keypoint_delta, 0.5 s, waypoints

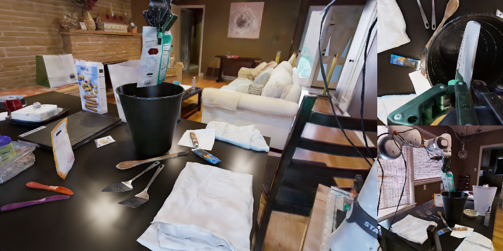R -102 19 733, -8 100 1, -83 -7 55, 5. Camera 479, 2 41 91, 100 -4 0

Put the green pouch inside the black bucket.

R480710563485499498494499493
